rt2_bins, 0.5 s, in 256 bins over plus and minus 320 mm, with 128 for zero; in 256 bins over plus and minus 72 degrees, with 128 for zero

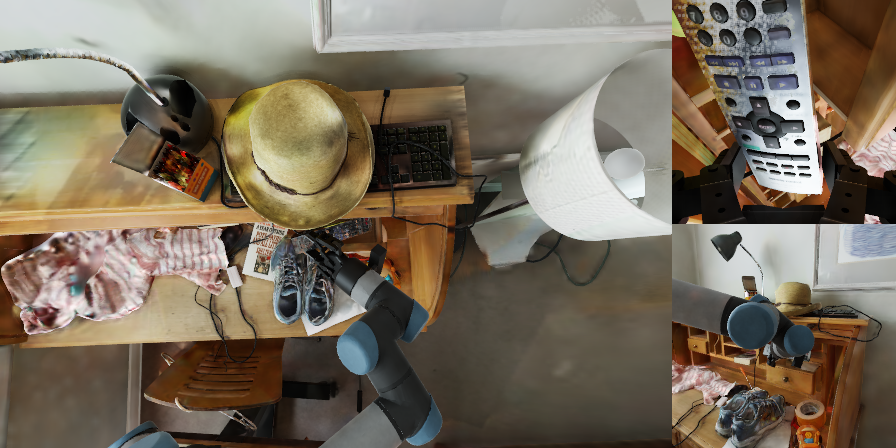R 611 -359 288, 61 71 -36, -57 7 -82, 50. Camera 550 -417 1063, 13 0 -99, -4 -100 0

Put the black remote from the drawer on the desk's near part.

0 126 129 128 128 128 128 223
